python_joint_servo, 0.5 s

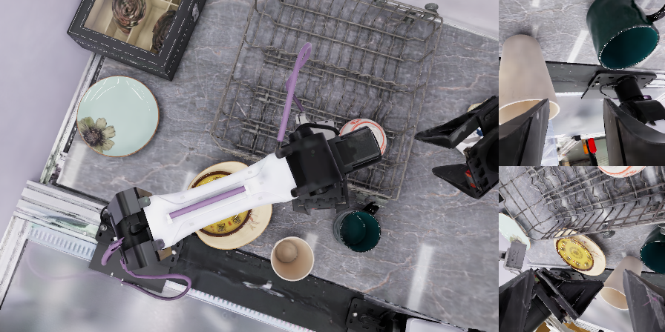R joints 6 100 115 -83 -23 43, 336 -177 282, 29 43 -86, -45 -73 -52, 76. L joints -51 110 106 -75 11 -73, 198 -43 180, -4 -27 -96, 37 -90 24, 44. Camera 149 86 878, 11 4 -99, 32 -95 0
right.servo_j([0.105, 1.752, 2.004, -1.450, -0.397, 0.750])
right.gripper.move(0.076)
left.servo_j([-0.885, 1.921, 1.857, -1.314, 0.198, -1.276])
left.gripper.move(0.044)

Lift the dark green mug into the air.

right.servo_j([-0.047, 1.704, 2.126, -1.603, -0.701, 0.714])
left.servo_j([-1.211, 2.193, 2.122, -1.315, -0.309, -1.120])
